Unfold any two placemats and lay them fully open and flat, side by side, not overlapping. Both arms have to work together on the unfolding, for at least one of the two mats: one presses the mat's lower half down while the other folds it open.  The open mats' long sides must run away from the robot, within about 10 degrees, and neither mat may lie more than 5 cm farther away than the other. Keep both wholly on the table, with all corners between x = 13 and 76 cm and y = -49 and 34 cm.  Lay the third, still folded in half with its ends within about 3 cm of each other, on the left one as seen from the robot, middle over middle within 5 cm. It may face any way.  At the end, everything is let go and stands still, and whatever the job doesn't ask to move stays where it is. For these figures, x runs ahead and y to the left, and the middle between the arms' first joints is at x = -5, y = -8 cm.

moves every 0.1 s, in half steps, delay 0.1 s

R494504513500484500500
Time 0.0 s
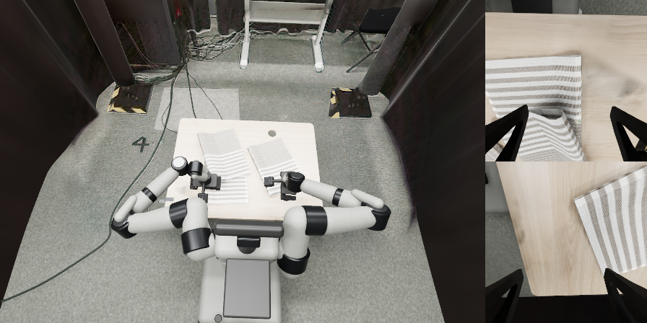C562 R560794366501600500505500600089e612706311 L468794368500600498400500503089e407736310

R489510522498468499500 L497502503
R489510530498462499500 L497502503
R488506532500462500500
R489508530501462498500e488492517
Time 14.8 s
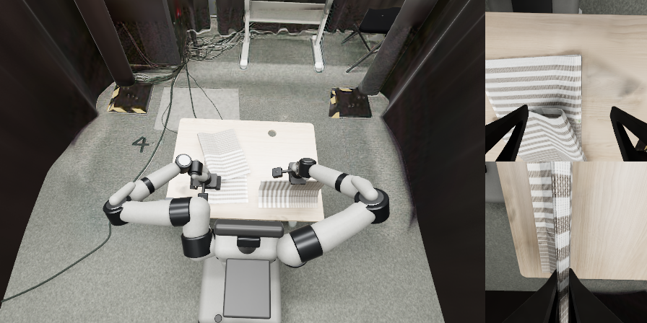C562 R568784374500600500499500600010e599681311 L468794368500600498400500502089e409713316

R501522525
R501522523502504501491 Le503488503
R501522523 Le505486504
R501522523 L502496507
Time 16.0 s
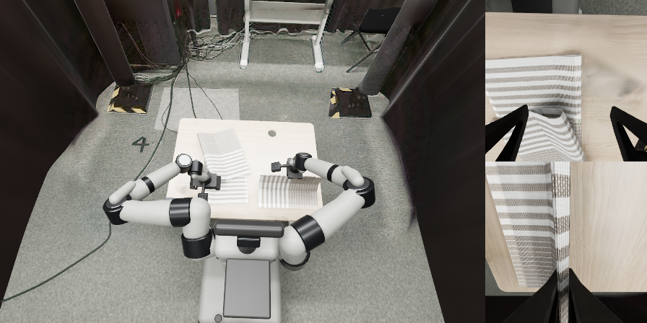C562 R569797386500600499503501600010e597690325 L468794368500600498400500502089e409711316

R500522527
R499524523
R500524521
R500526519
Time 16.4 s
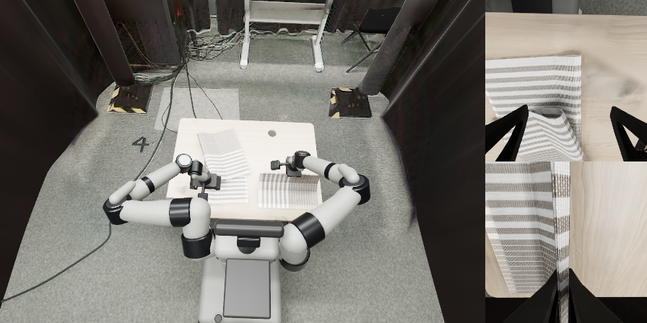C562 R569801390500600499503501600010e596694329 L468794368500600498400500502089e409711316

R500526521
R500526521
R500524521 Le505490504
R500524521e500530513 Le505488504
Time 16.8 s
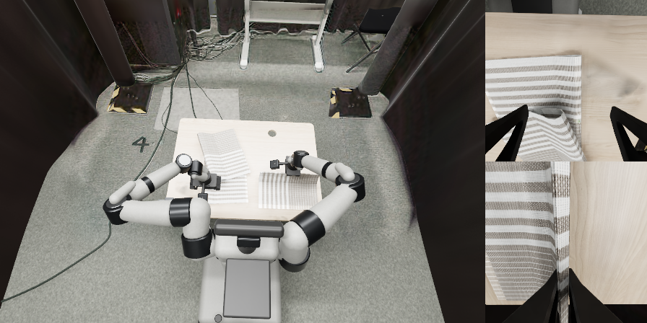C562 R569806394500600499503501600010e594698332 L468794368500600498400500502089e409711316

R499518516e501524509 L501496504
R501522509 L501498504
R505528510
R505532512
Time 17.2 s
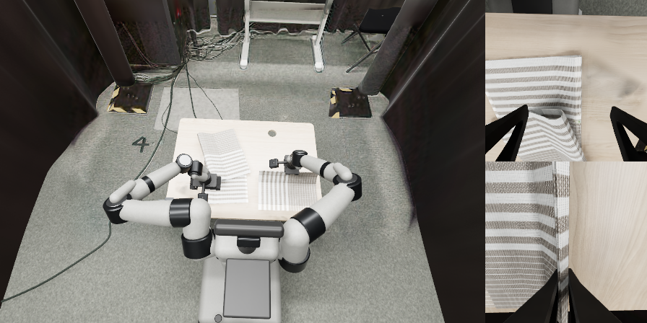C562 R569810397500600501503499600009e594703334 L468794368500600498400500502089e410710316

R501532511
R501530511
R500528513
R501520511 L512502495501500498483
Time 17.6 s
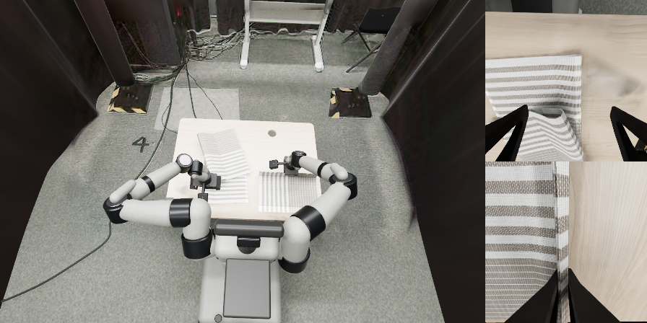C562 R569816399500600500503500600009e593707336 L468794368500600498400500502089e410710316

R501514504 L524502491503500497483
R499512502 L529504488504502495492
R500514500 L530504484504502495500
R500516500 L526506483503500497500
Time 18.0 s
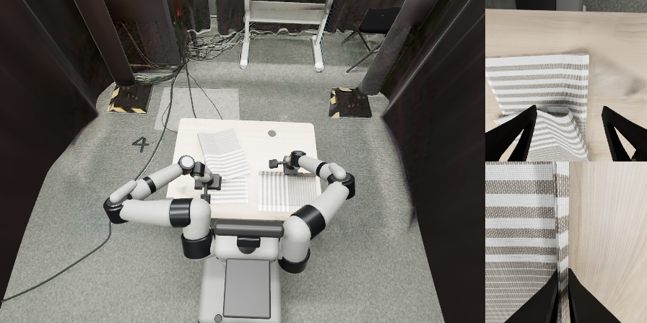C562 R569817400500600500503500600009e592709337 L472794368502600502400502502071e410710316

R501518498 L529506482502502494500
R501520498 L528506485
R502520494500500500538 L526506485501500496483e505494504
R500520492500500500538 L530506484504502495483e505492504
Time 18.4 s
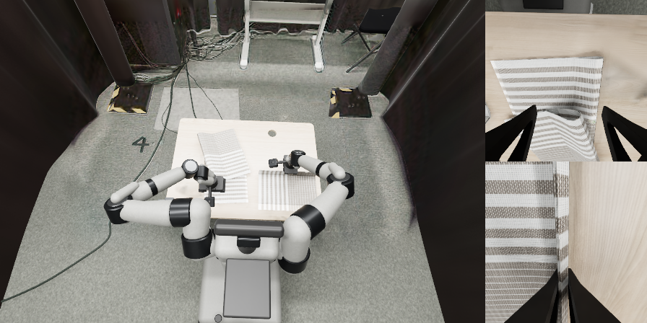C562 R569817402500600501503499600013e592709338 L477795365505600503400505502067e410711316

R501516490498500499529 L530498492506502495492
R503502503501500498509 L530496497508502496500
R503498505 L531500487504502495500
R503498505 L530502484504502495500
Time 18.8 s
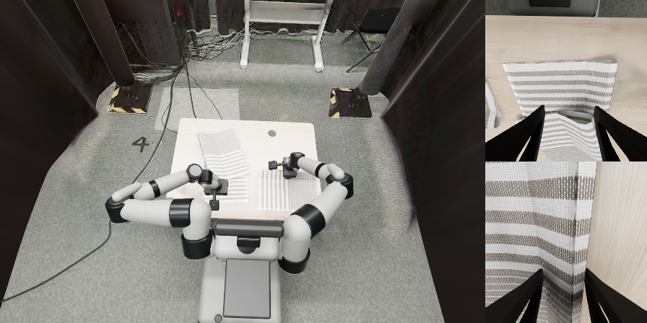C562 R569820400499600499503501600045e591711338 L482796364508599507400507503053e411711317

R503498503 L530506484
R503490497 L533506483502502494483e508496509
R504480489 L532504485504502495483e510492509
R503476482 L529496494506502495492
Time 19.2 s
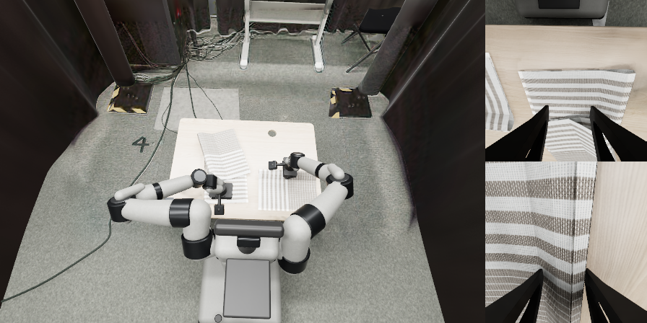C562 R569820399500600499503501600045e592710338 L489797359511599508401511504040e411712318

R507472485 L527496500508500496500
R505472485 L529502488
R505476483 L533504481502502494500
R505476485 L530506484e509496511
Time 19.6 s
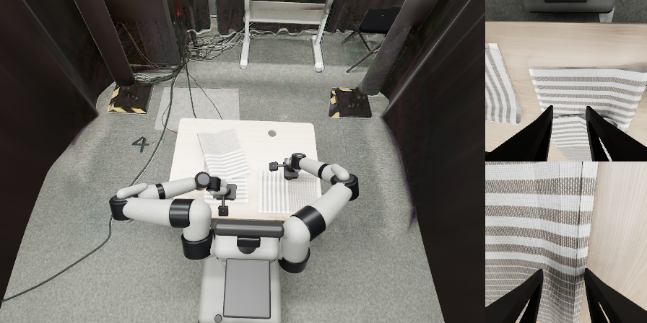C562 R569815396500600500502500600045e594706335 L494797360514598513401513505035e412713319

R505482478 L528506484501502496482e511492512
R504488474 L530496497508502496482
R505492470 L527496500508500496492
R504490472 L528504485503502497500
